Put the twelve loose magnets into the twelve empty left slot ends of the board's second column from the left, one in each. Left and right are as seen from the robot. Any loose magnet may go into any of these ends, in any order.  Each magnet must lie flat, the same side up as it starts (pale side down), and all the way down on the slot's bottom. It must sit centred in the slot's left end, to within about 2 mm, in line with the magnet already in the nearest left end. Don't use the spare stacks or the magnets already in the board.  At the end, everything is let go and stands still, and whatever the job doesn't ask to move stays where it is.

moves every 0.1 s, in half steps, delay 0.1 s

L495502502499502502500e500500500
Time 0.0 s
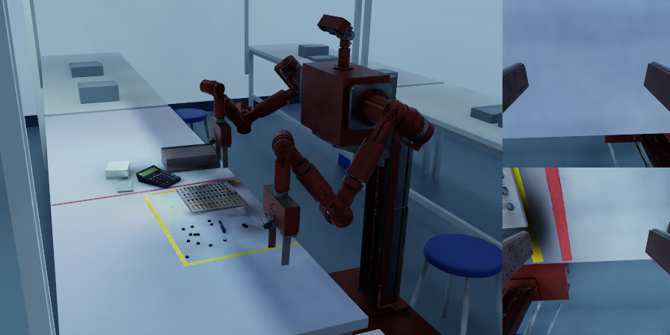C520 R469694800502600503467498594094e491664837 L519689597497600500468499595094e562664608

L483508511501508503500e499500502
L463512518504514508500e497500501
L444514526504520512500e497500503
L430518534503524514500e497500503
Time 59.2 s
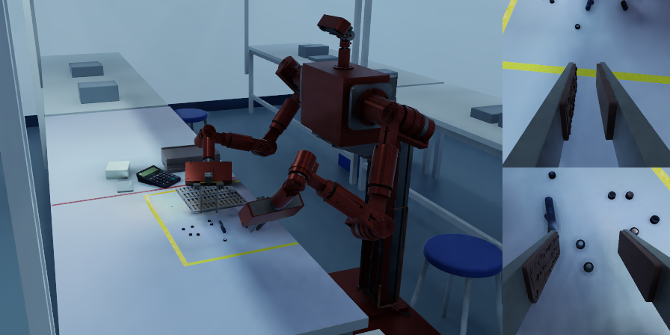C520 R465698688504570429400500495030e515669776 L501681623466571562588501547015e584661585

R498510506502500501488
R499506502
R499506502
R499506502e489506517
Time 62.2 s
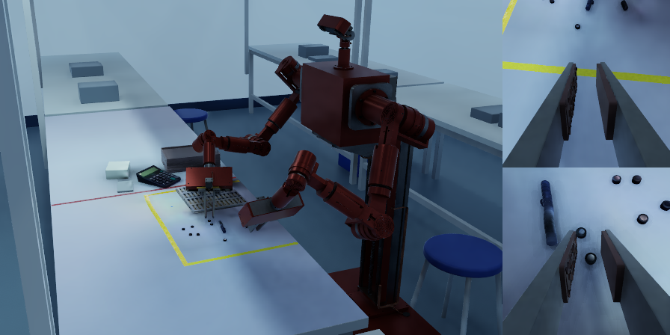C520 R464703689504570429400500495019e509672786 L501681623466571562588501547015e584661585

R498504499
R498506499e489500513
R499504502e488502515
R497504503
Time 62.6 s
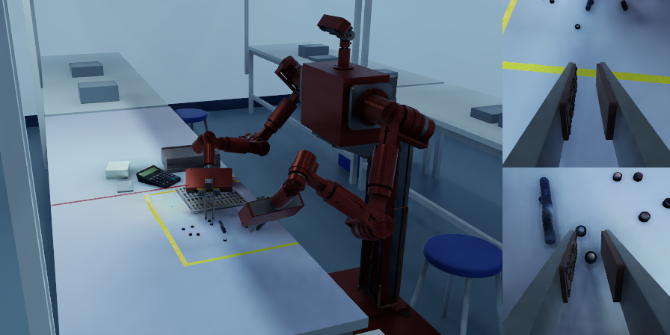C520 R464705690504570429400500494019e508672787 L501681623466571562588501547015e584661585

hold
R500504500
R500504500
R500504500
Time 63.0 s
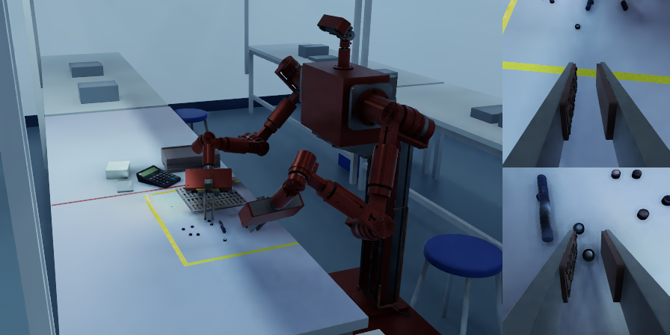C520 R463705690504570429400500495019e508672788 L501681623466571562588501547015e584661585

R500506500
hold
hold
hold
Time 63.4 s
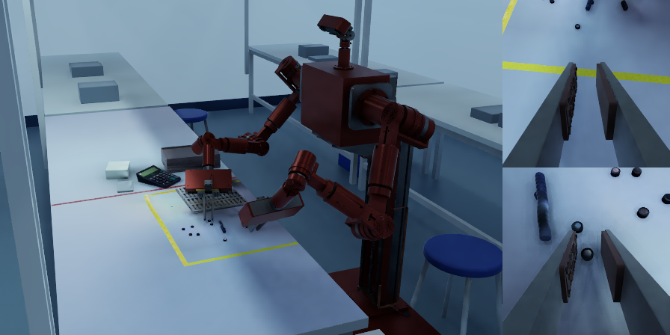C520 R463706690504570429400500495019e508672788 L501681623466571562588501547015e584661585

hold
R502500501
R504502501
R504502501
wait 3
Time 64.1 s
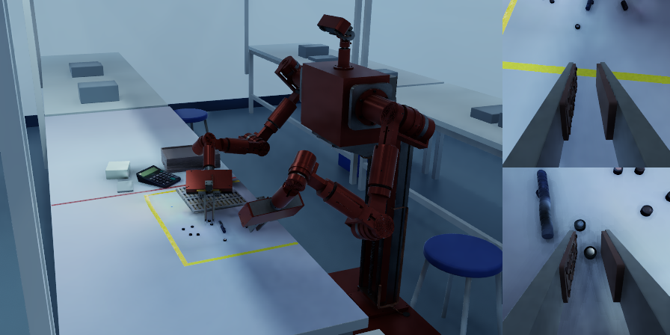C520 R464706690504570429400500494019e508672788 L501681623466571562588501547015e584661585

hold
R500502500500500500487
R500500500500500500487
hold
hold
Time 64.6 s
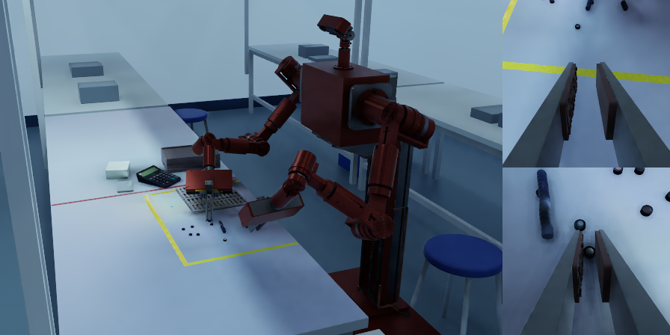C520 R464706690504570429400500495009e508672788 L501681623466571562588501547015e584661585

hold
R500488500
R500476500
R500472500
R500476500
R500488500
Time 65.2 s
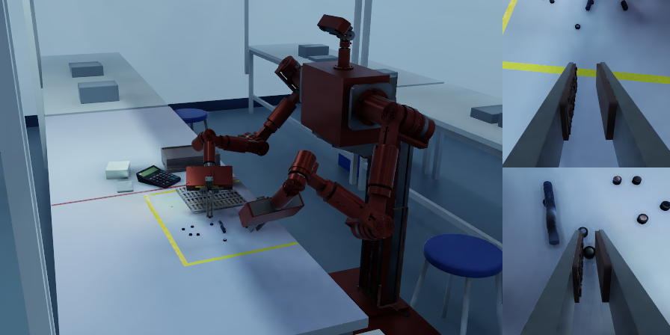C520 R464701690504570429400500494009e507672787 L501681623466571562588501547015e584661585

hold
hold
hold
R491500512500504500500e498504510
R476500547498512499500e499516544
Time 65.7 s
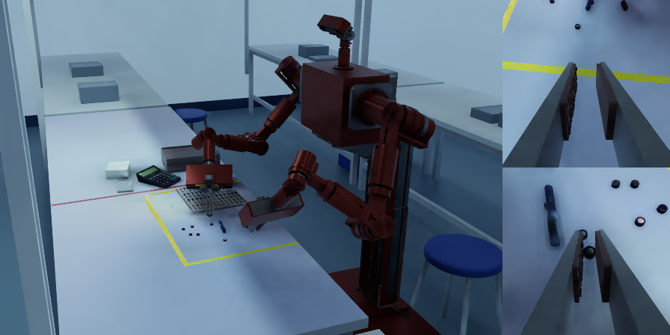C520 R464700691503570429400500495009e507673791 L501681623466571562588501547015e584661585

R465502589496518500500e499530583
R471506619497520501500e507534615
R492506633500520500500e513530633
R512506635502514501500e519520639
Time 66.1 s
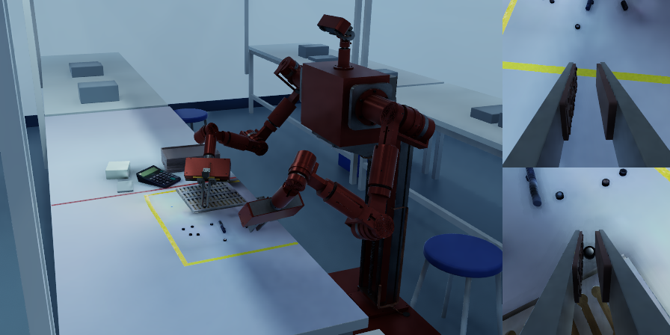C520 R458700710494569427400500508009e508677806 L501681623466571562588501547015e584661585

R538508618504508500500e524510630
R542508594504504500500e523500606
R535506555e516498566
R512504519e504498523
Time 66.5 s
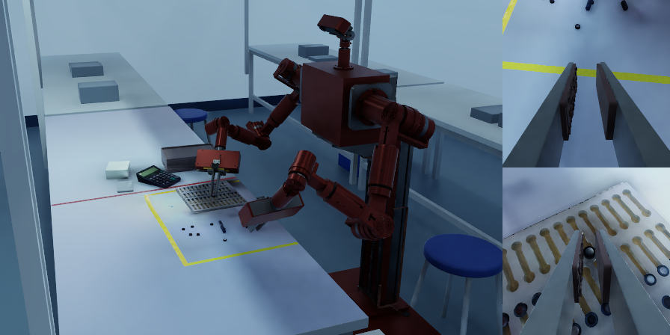C520 R466702734490570430401500514009e512679830 L501681623466571562588501547015e584661585

R502502505
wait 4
R500502500
R498504499
R498506499
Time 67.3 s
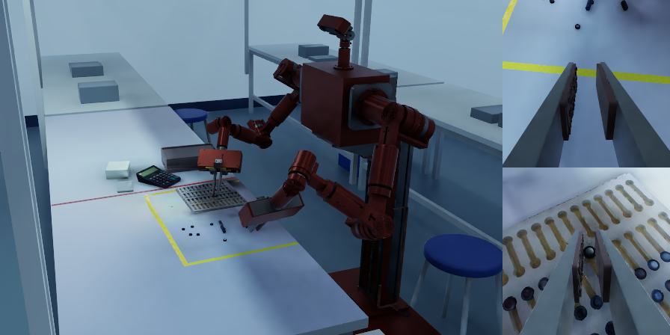C520 R466702734490570429401499514009e513679833 L501681623466571562588501547015e584661585

R500506500
R500504500
R501506498
R500506500
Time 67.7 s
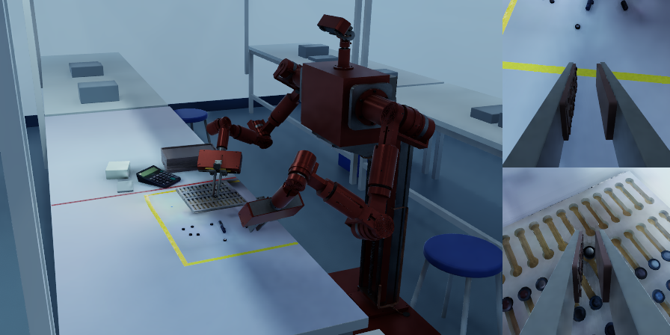C520 R466703734490570429401499514009e513679833 L501681623466571562588501547015e584661585

R500506500
R500506500
R500504500
hold
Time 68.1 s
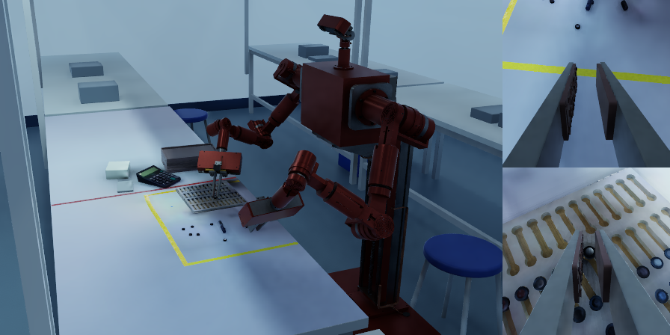C520 R466704734490570429401500514009e514679834 L501681623466571562588501547015e584661585

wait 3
R500502500
R500504500
R502506501
R503504499
hold
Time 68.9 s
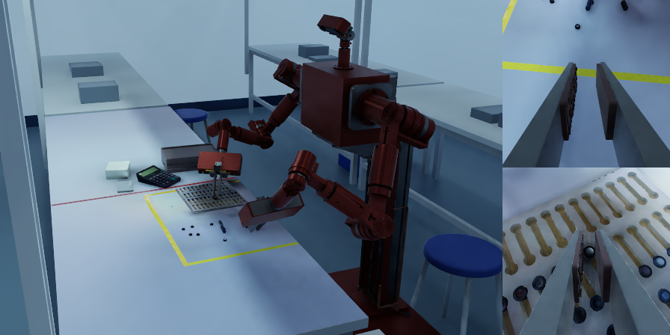C520 R466704734490570429401499514009e514679834 L501681623466571562588501547015e584661585

hold
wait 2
R500500500501500498506
R500500500501500498506
hold
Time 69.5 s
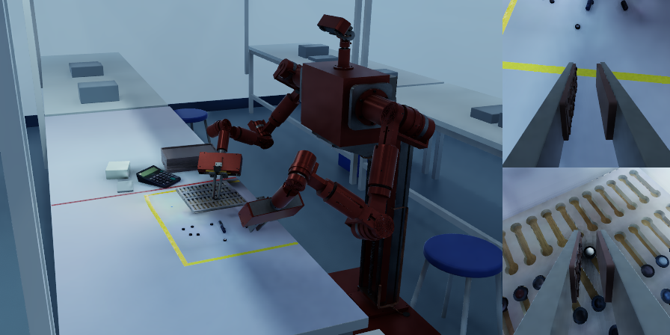C520 R466705734490570429401500514014e514679834 L501681623466571562588501547015e584661585

hold
R499490497499500502500
R498480493498500506500
R499476497499500502500
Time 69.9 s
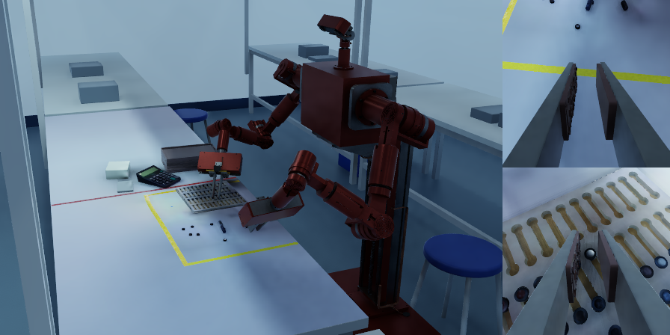C520 R466703733489570429401498513014e513679833 L501681623466571562588501547015e584661585

R500474504502500494500
R500484504
R499494502
hold
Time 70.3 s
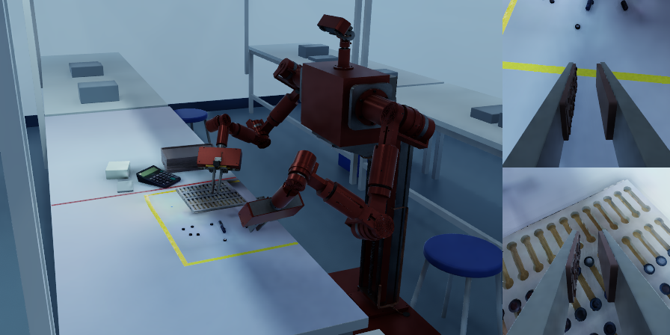C520 R466699733490570430401500514014e511678831 L501681623466571562588501547015e584661585

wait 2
R496502477501504498500e494500483
R490510417498508493500e476500442
R489514349496512492500e461492396
R496512313499514497500e455480368
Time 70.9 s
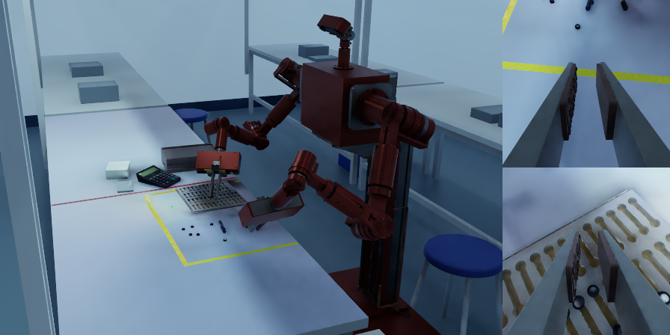C520 R465701721490570430402504519014e508677824 L501681623466571562588501547015e584661585

R505504308502510505500e457466361
R508496339503506510500e467462381
R506492402501502509500e482472427
R504494459e494488470
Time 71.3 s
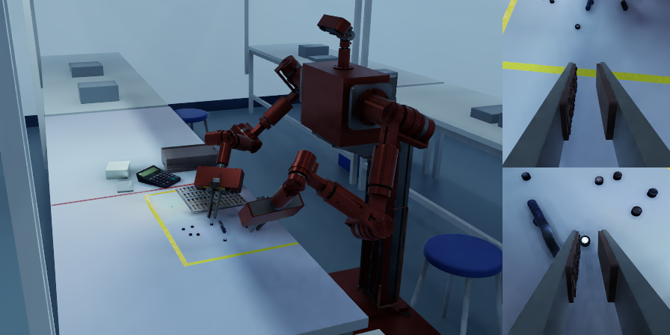C520 R466702686483570431403502525014e501672799 L501681623466571562588501547015e584661585

R498498493
hold
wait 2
R500504500
R500506500
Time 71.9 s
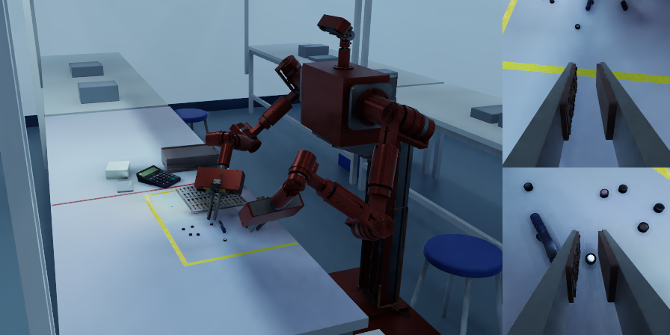C520 R466702683483570431403501525014e500671796 L501681623466571562588501547015e584661585

R500506500
R500506500
R499506502
R499506502
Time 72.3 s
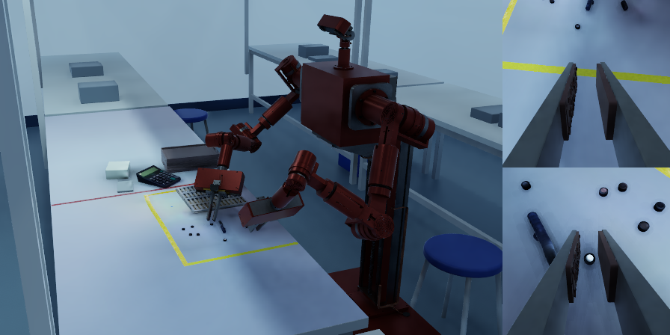C520 R466703683482570431403501525014e500671796 L501681623466571562588501547015e584661585

R500506500
R500506500
R500504500
R500504500
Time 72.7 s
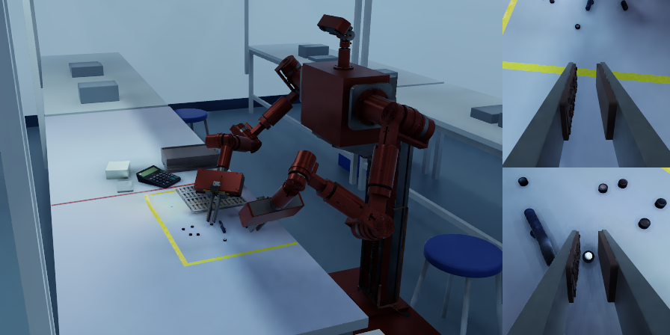C520 R466704683482570431403501525014e500671797 L501681623466571562588501547015e584661585

R500504500
R500506500
R500506500
R500504500
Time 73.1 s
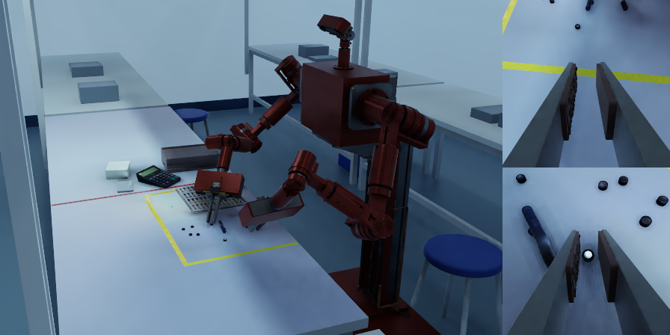C520 R465705683482570431403500526014e501672797 L501681623466571562588501547015e584661585

R500504500
hold
hold
hold
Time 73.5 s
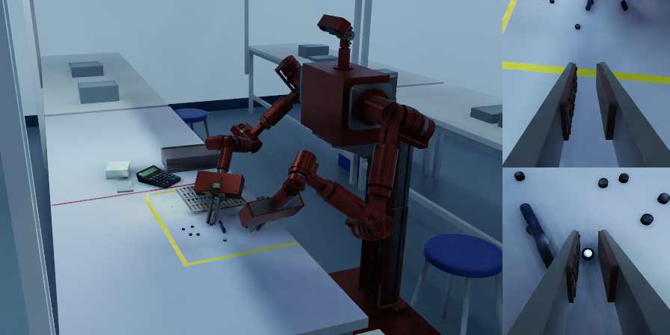C520 R465706683482570431403500526014e501672797 L501681623466571562588501547015e584661585

hold
R501500503
R503498503
hold
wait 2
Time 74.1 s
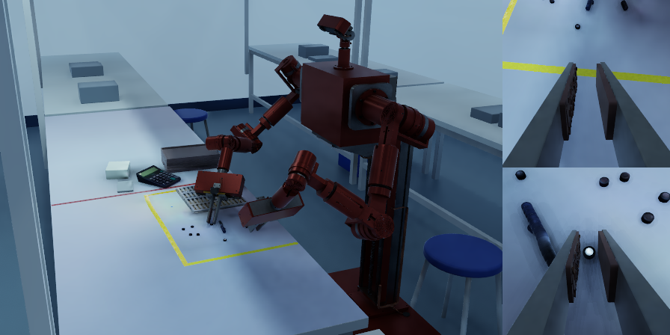C520 R466706683482570431403500525014e501672797 L501681623466571562588501547015e584661585

hold
R500500500500500500491
R500500500500500500491
hold
hold
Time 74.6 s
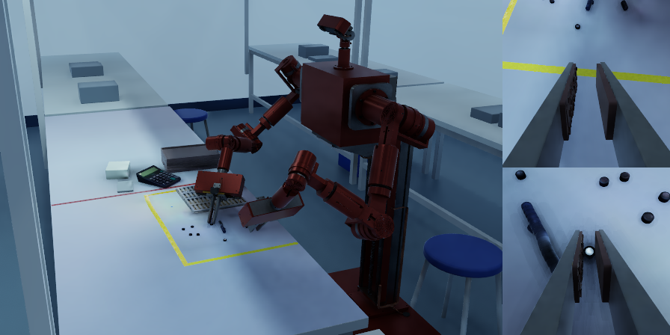C520 R466706683482570431403500525009e501672797 L501681623466571562588501547015e584661585

hold
R500488500
R500476500
R500472500
R500476500
R498488499
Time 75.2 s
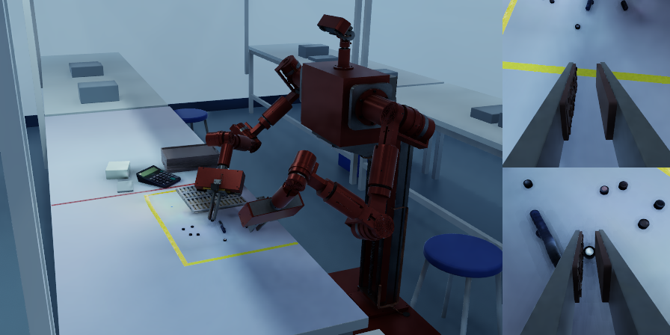C520 R466701684483571431403501525009e500671797 L501681623466571562588501547015e584661585

R498496499
hold
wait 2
R493500514500504500491e498502512
R475502550499510502491e491506548
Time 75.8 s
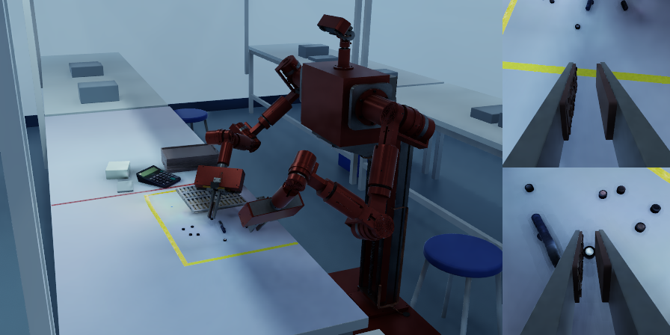C520 R466700684482570431404501526009e499671801 L501681623466571562588501547015e584661585

R459504594497518503492e483508592
R459506630497522501492e485506627
R473508648499522502492e492498642
R493512651502520501492e501488647
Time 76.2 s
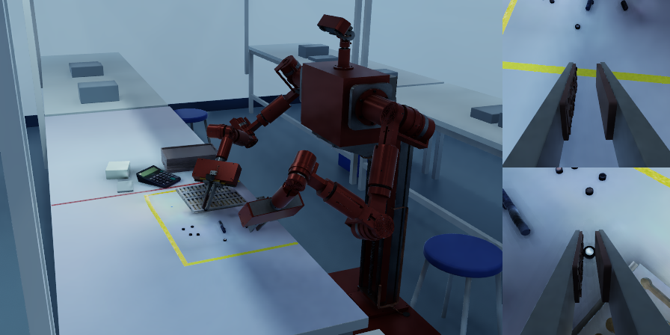C520 R459700705472569433408500539009e497671817 L501681623466571562588501547015e584661585

R510516640504516500492e508480635
R523512611505510498492e512478607
R516508566503506497492e509484563
R505504527e505492527
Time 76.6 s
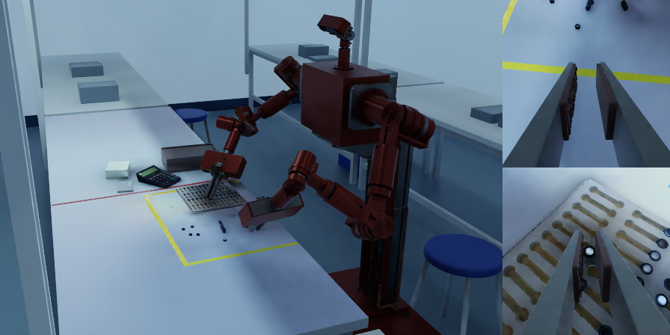C520 R461703731466570438412500548009e498668842 L501681623466571562588501547015e584661585

R502500505
hold
hold
hold
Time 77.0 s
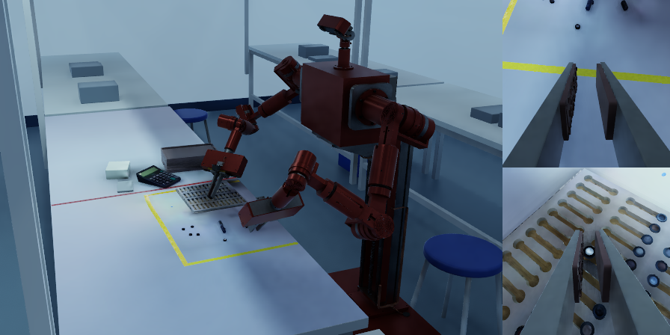C520 R461703733466571438413500549009e498667844 L501681623466571562588501547015e584661585

hold
R500502500
R500504500
R500506500
R501506498
R501504498
R500504500
R500506500
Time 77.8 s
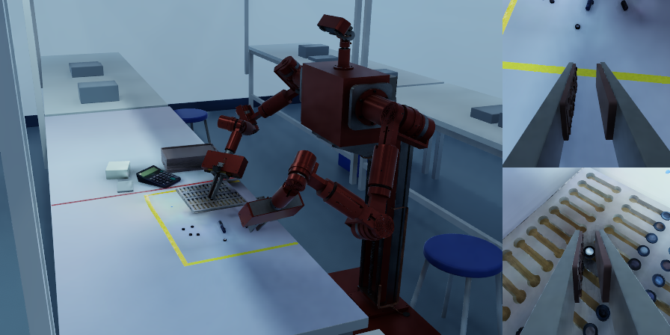C520 R462704732466571438413501549009e499668844 L501681623466571562588501547015e584661585

R500506500
Re511508500
Re509508499
hold
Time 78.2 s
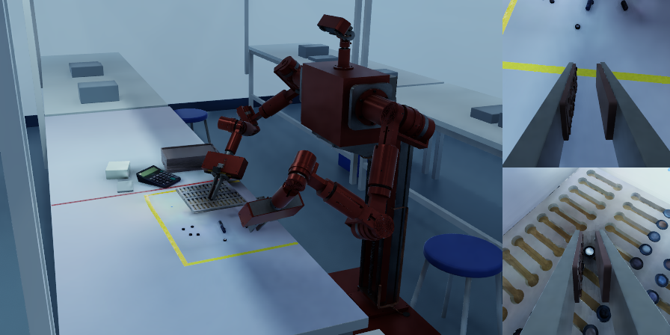C520 R462705732466571438413500549009e500669844 L501681623466571562588501547015e584661585

hold
hold
R500500500500500500514
R500500500500500500506
hold
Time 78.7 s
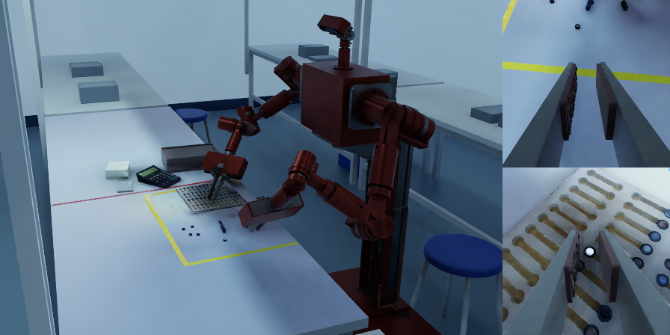C520 R462705732466571438413500549018e500669844 L501681623466571562588501547015e584661585

hold
R500490496497500501500
R496480492495498502500
R498476499499500502500
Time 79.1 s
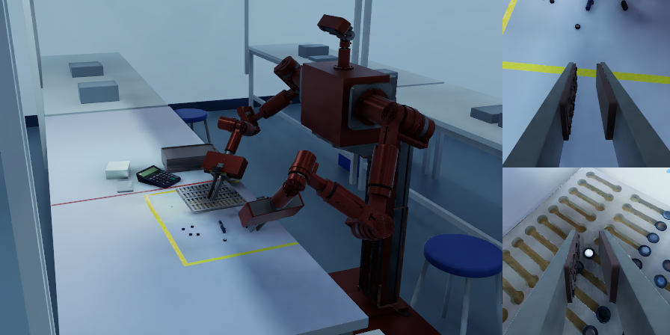C520 R462703732466570437412501548015e500668844 L501681623466571562588501547015e584661585

R502474505503500499500
R503482503
R500492500
R500498500e507506494
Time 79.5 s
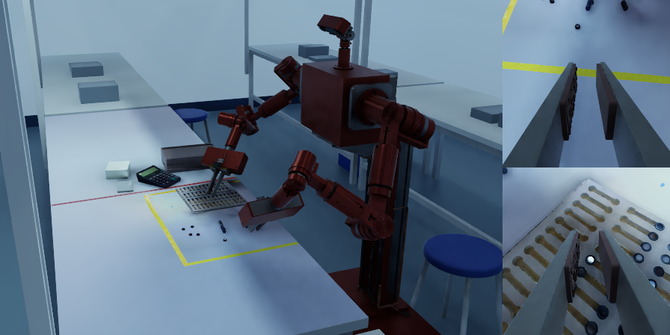C520 R462700732466570437412500548015e498668843 L501681623466571562588501547015e584661585

Re506506496
hold
hold
hold
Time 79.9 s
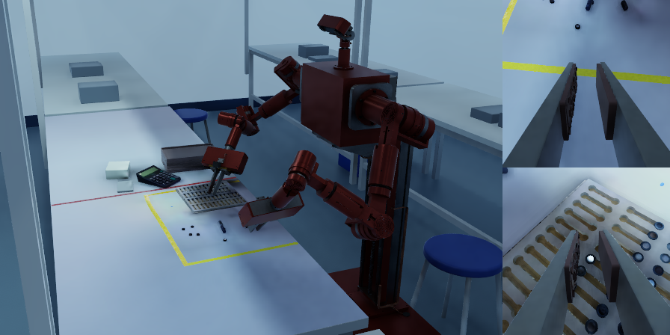C520 R462700732466570437412500548015e499668842 L501681623466571562588501547015e584661585

hold
R495500492e498502489
R478502468498504499500e492506465
R461502439496508499500e486510435
R450500411494510498500e483512408
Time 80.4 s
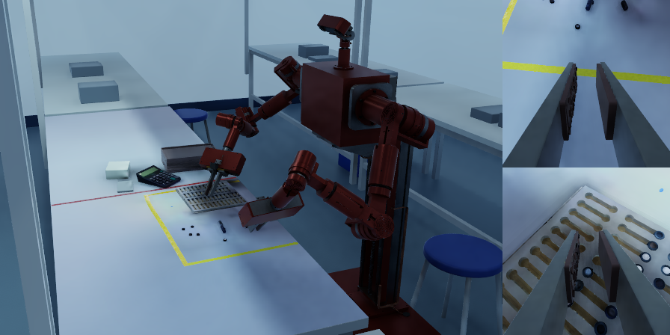C520 R459700728465570438413501550015e498669837 L501681623466571562588501547015e584661585

R449502390494510498500e483508389
R460506377496508499500e488502376
R473508375498506499500e495494375
R486508376502504501500e502486373
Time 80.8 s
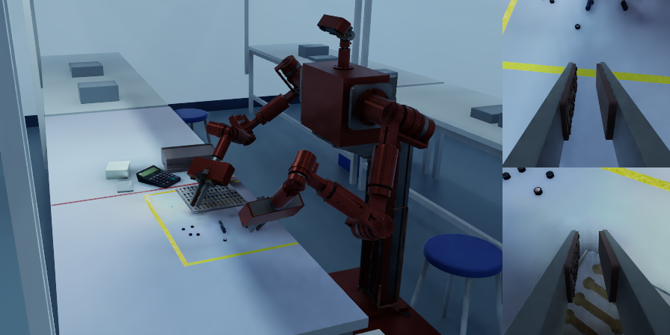C520 R448702702461569439418504557015e495670812 L501681623466571562588501547015e584661585

R500510389e508482386
R512506402504500501500e512480402
R514506426506500502500e513480424
R512502455e508486454
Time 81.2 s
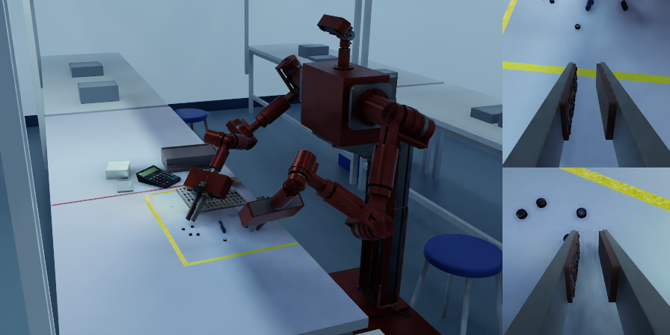C520 R449704681460571441418502558015e496667792 L501681623466571562588501547015e584661585

R506498483e504496484
R501500496
hold
hold
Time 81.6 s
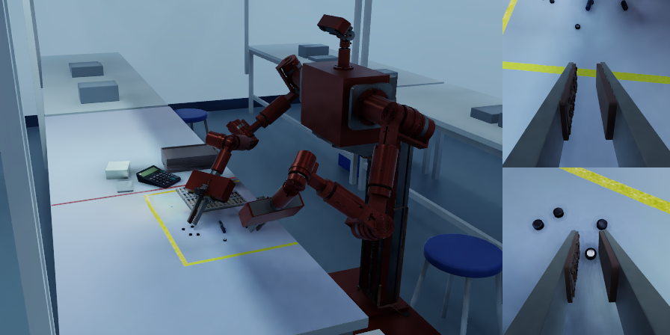C520 R450704679460570441418501557015e497666788 L501681623466571562588501547015e584661585

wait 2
R500502500
R500506500
R500506500
R500506500
R500504500
R500504500
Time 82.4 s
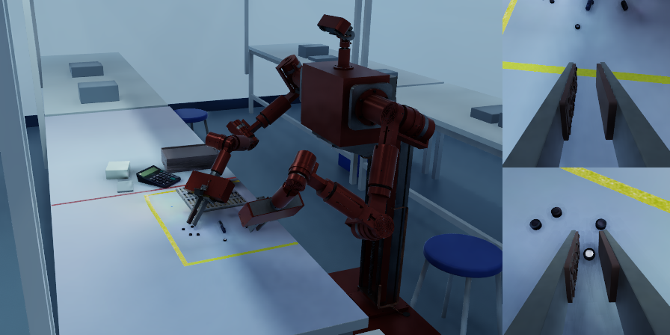C520 R449705679460570441418501557015e497666788 L501681623466571562588501547015e584661585

R500506500
R500506500
R499506502
hold
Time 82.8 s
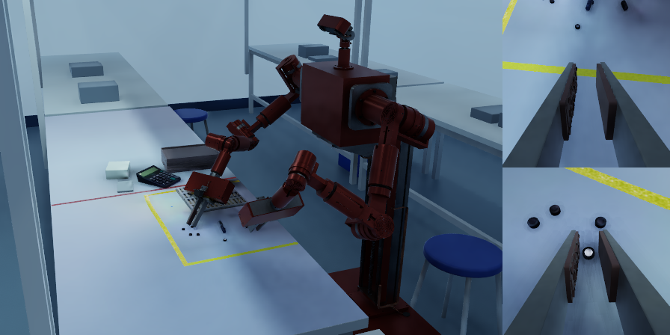C520 R449705679460570441418501557015e497666788 L501681623466571562588501547015e584661585

hold
hold
hold
R500500500500500500491
R500500500500500500491
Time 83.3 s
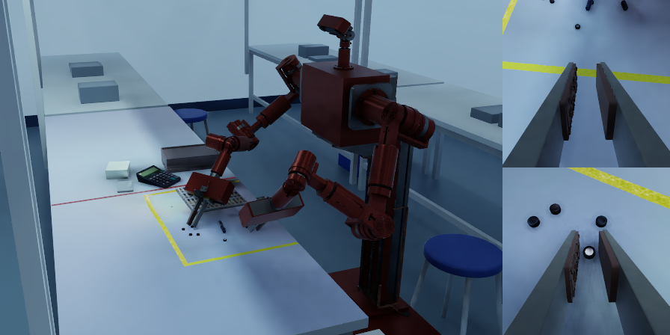C520 R449706679460570441418501557009e498666788 L501681623466571562588501547015e584661585

hold
hold
hold
R500488500
R500476500
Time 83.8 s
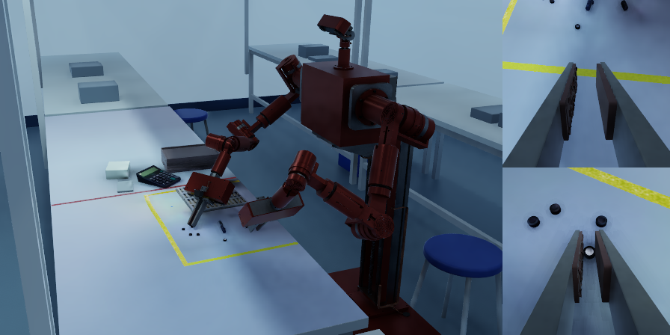C520 R449706679460570441418501557009e497666788 L501681623466571562588501547015e584661585

R500474500
R498476499
R500486500
R500496500
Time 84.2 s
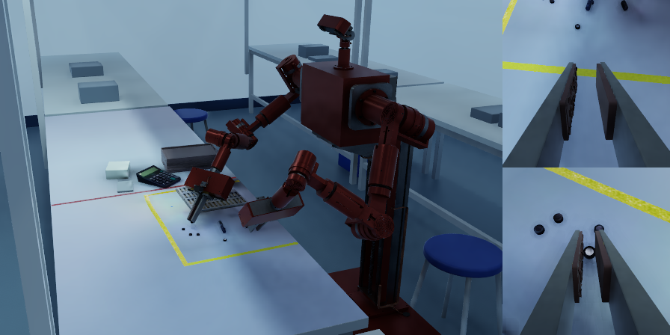C520 R449701679460570442418501557009e496665787 L501681623466571562588501547015e584661585

hold
hold
R497500508e497502508
R492498529e493508530
R486500557496502500500e489516558
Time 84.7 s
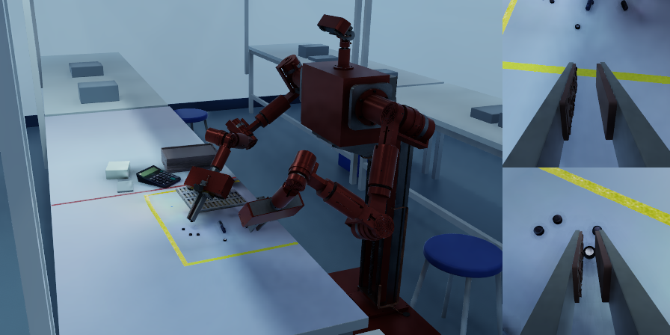C520 R448700681460570441418501557009e495666792 L501681623466571562588501547015e584661585

R486502584496504500500e489522588
R492504604498504499500e492520604
R502506616e498518616
R516510625500500500500e504514627
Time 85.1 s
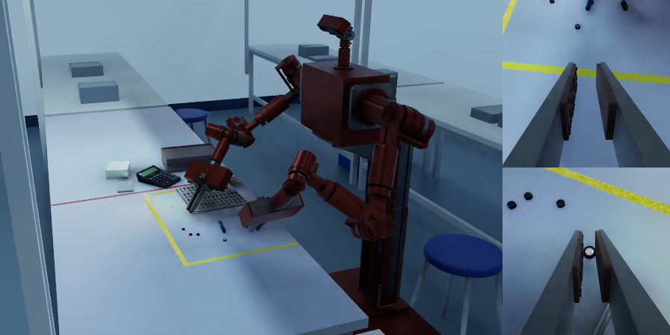C520 R447700702458568440419502559009e494669811 L501681623466571562588501547015e584661585

R529512624502498501500e511506628
R540512613504496501500e515498616
R543510597504496500500e517494598
R537508573505496498500e516492572
